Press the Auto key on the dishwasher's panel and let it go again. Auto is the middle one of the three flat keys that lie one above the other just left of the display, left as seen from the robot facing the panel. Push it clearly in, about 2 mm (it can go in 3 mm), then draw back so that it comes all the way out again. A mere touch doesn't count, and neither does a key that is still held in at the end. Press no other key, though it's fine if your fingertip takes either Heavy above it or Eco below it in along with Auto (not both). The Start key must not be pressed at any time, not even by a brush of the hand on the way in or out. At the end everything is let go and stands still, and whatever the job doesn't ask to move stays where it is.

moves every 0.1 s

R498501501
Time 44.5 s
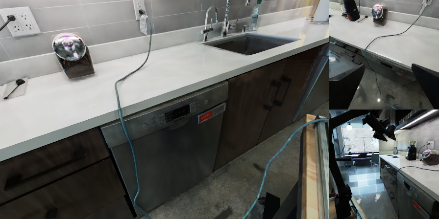C534 R543494357435560547558501581087

R492505505
R485512510
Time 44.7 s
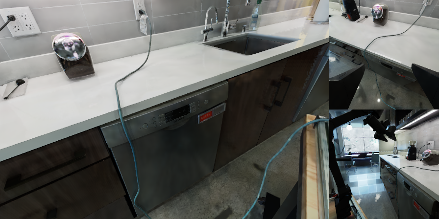C534 R541495358435560546558501581086

R477519515500502499500
R470525517
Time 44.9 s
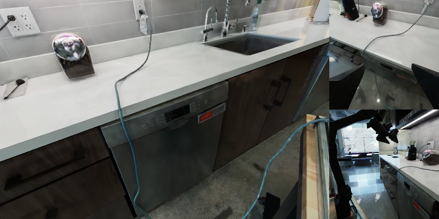C534 R536499361436560547559500581086

R465531519500503500500
R461538520499503500500
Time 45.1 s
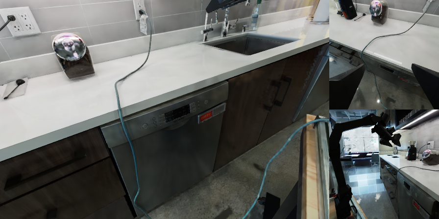C534 R529506365437561548560500580086

R460544520499503500500
R460551518500503500500
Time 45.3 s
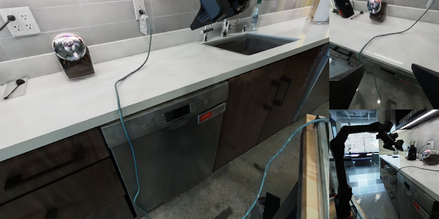C534 R521515369438561549562500579086

R460557515500504500500
R462561511500504500500
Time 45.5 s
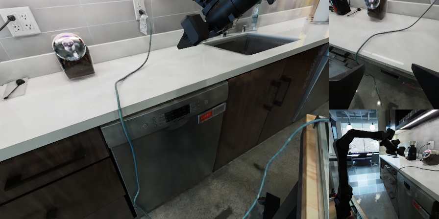C534 R515524371439561550563500577086

R466564507500504499500
R470566503500504500500
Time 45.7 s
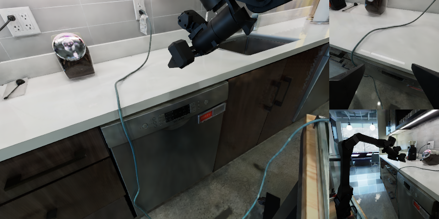C534 R506541373441562552566499575086

R476566500501504500500
R482566496501503500500
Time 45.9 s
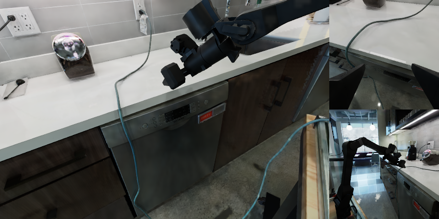C534 R502554372442561554568498574086

R488564493500503500500
R493559491500503501500
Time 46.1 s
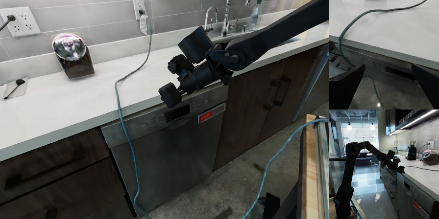C534 R500567370443561555569498572086

R497555490500503501500
R501549488501503500500
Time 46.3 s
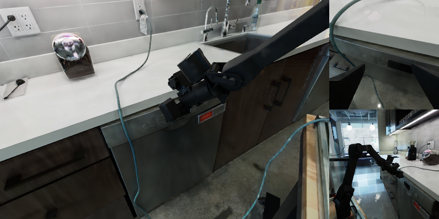C534 R500577368444561557570498571086

R504542489
R506536490500502500500
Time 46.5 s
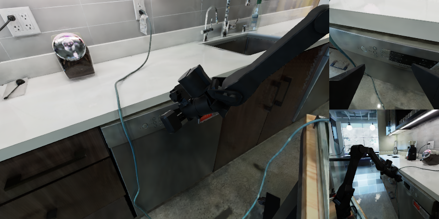C534 R501585366445561558571497570086

R505527492500502501500
R505520495
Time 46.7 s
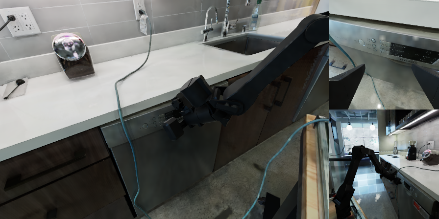C534 R502590364446560559572498569086

R502511496
R501504499
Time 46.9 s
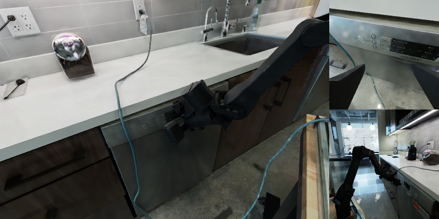C534 R503592364446560559572498569086

hold
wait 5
R496502503500500500460
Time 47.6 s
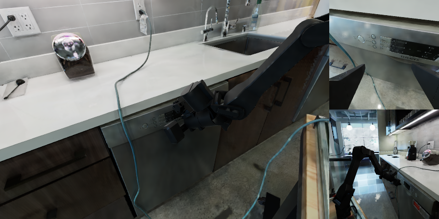C534 R503592364446560559572498569086

R490503506500500500460
R488504508500500500460
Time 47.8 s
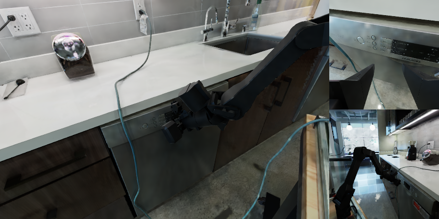C534 R501593365446560559573498569040

R489504508500500500460
R492504505500500500471
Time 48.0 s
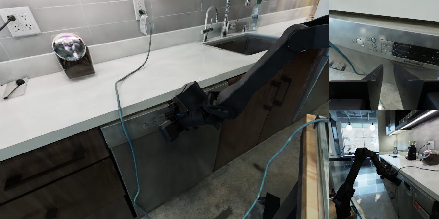C534 R499594367446560559573498569009

R493503505500500500482
R492503505
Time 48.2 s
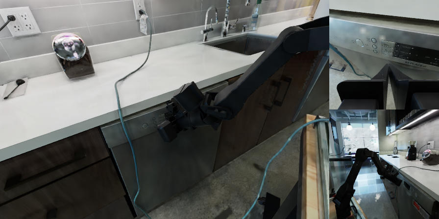C534 R497595368446560559573498569000

R492503506
R493502506
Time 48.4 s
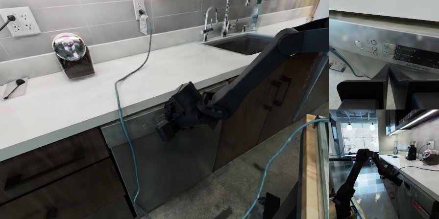C534 R496595369446560559573498569000

R494501505
R495501504
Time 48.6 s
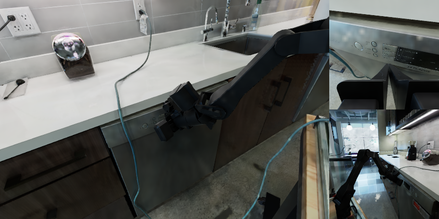C534 R495595370446560559573498569000

R496501504
R495501504
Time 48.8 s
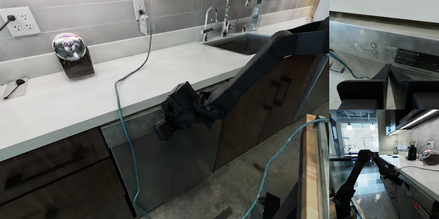C534 R494596371446560559573498569000

R496502503
R496500504
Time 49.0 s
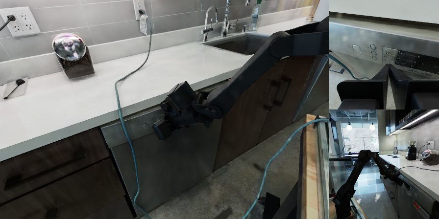C534 R493596372446560559573498569000

R497500503
R499500502
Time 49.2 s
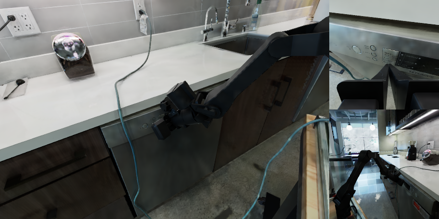C534 R493596372446560559573498569000

R498501501
R498501503
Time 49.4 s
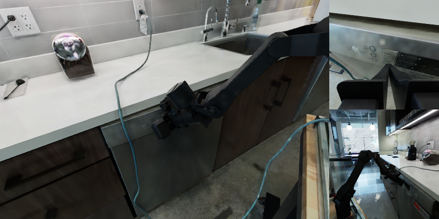C534 R493596372446560559573498569000

R497501503
R498501504
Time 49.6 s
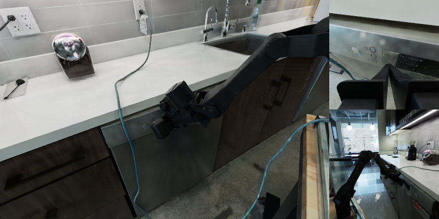C534 R492596373446560559573498569000

R498501503
R498501503
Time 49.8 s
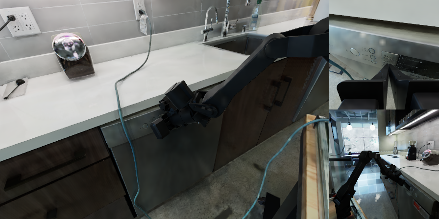C534 R492596374446560559573498569000

R497501503
R498500504
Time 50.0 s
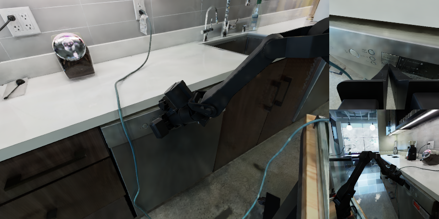C534 R491596374446560559573498569000

R498500503
R499499502
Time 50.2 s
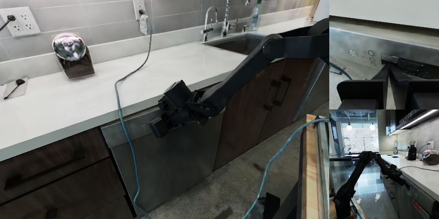C534 R491596375446560559573498569000

hold
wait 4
R501501497
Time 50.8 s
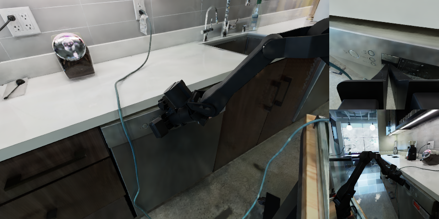C534 R491596375446560559573498569000

R502499494
R503500493
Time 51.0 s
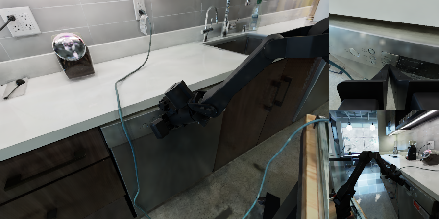C534 R491597374446560559572498569000

R506497493
R507492492
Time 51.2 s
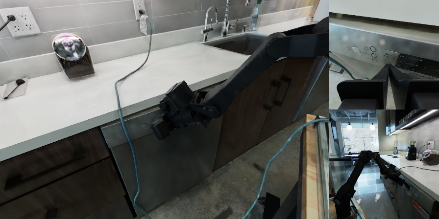C534 R492596373446560559572498569000

R508489492
R508490492
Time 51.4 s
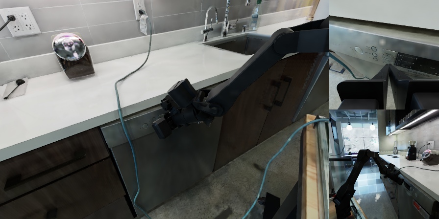C534 R494593371446560559572498569000

R507492492
R504496496
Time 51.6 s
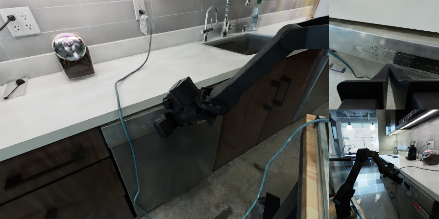C534 R495592370446560559572498569000

R501498498
hold
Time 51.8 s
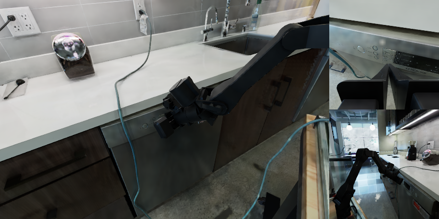C534 R495592369446560559572498569000

hold
R503496496500500500540
R506492493501500500540
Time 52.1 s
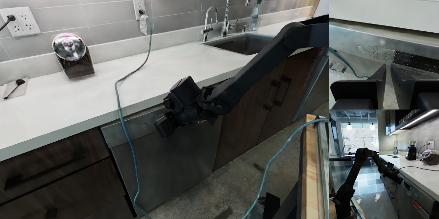C534 R496591369446560559572498569007

R509491491500500500540
R509491491500500500540
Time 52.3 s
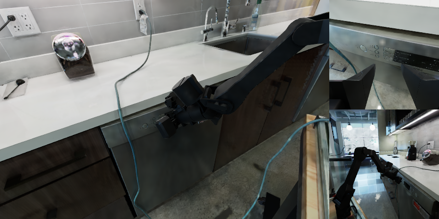C534 R497589367446560559572498569053

R508490492500501500538
R508490492500501500528
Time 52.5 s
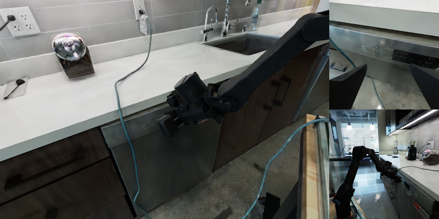C534 R499587365446560559573498569084

R505494493500500500506
R503498497
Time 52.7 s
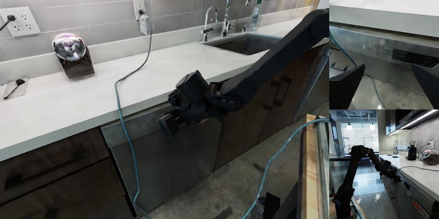C534 R500585364446559559573498569087

hold
hold
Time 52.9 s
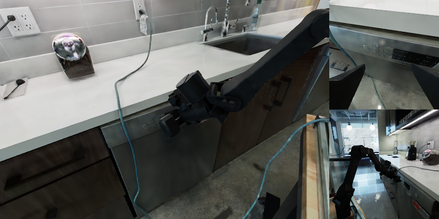C534 R500586364446559559573498569086

hold
hold
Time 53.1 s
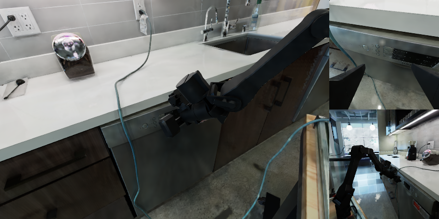C534 R500585364446559559573498569086

hold
hold
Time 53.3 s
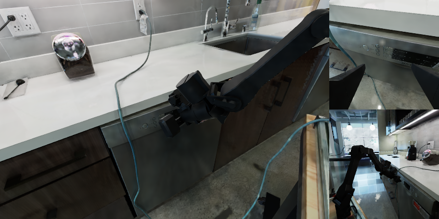C534 R500585364446560559573498569086

hold
hold
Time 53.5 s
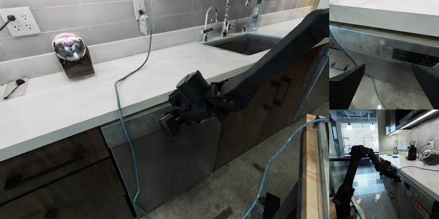C534 R500586364446560559573498569086

hold
hold
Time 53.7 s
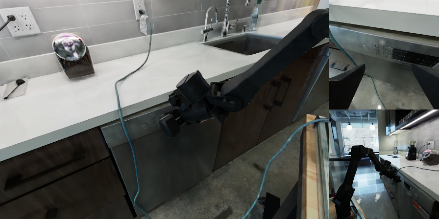C534 R500586364446560559573498569086

hold
hold
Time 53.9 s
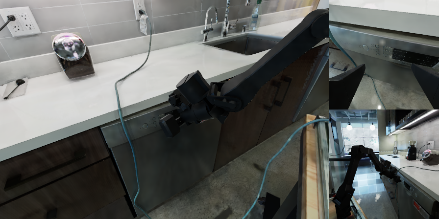C534 R500586364446560559573498569086

done
